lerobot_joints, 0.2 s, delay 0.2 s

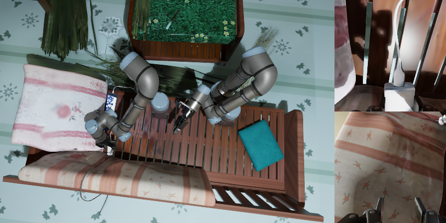R joints 31 -74 -151 26 118 56, -206 121 317, -83 47 -29, 43 22 -87, 47. L joints 53 -94 -128 -41 110 137, -336 546 93, -30 -20 -93, 16 -98 16, 38. Camera -464 137 1750, 25 3 -97, 12 -99 0
{"right_j1.pos": 30.8, "right_j2.pos": -73.7, "right_j3.pos": -151.1, "right_j4.pos": 25.7, "right_j5.pos": 118.3, "right_j6.pos": 56.4, "right_grip.pos": 53, "left_j1.pos": 53.0, "left_j2.pos": -94.3, "left_j3.pos": -127.9, "left_j4.pos": -40.6, "left_j5.pos": 109.8, "left_j6.pos": 136.5, "left_grip.pos": 43}

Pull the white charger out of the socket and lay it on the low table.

{"right_j1.pos": 30.8, "right_j2.pos": -73.7, "right_j3.pos": -151.1, "right_j4.pos": 25.7, "right_j5.pos": 118.3, "right_j6.pos": 56.4, "right_grip.pos": 52, "left_j1.pos": 50.6, "left_j2.pos": -97.2, "left_j3.pos": -122.9, "left_j4.pos": -49.1, "left_j5.pos": 113.0, "left_j6.pos": 126.3, "left_grip.pos": 0}
